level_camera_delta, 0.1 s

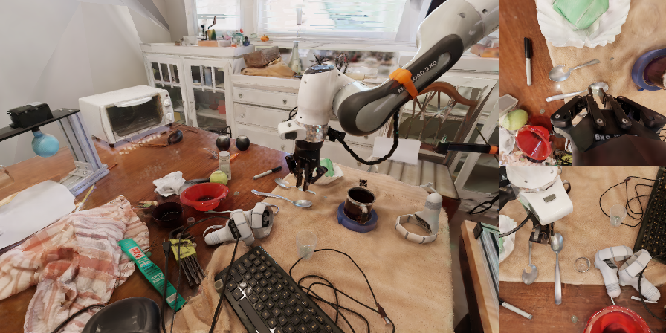R 160 443 616, -1 100 3, 71 3 -70, 18. Camera 512, -1 52 86, 100 1 0

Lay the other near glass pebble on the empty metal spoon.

R485494533497488498482
